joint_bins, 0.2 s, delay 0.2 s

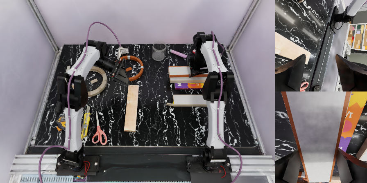R joints 2 145 142 -83 8 89, 498 -277 74, 7 -13 -99, -100 -5 -6, 64. L joints -13 129 119 -87 66 28, 347 76 186, -25 -88 -41, -45 -27 85, 62. Camera -174 7 949, 52 2 -85, 1 -100 -2

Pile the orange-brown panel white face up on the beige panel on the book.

128 129 130 126 128 128 68 128 128 128 128 128 128 183
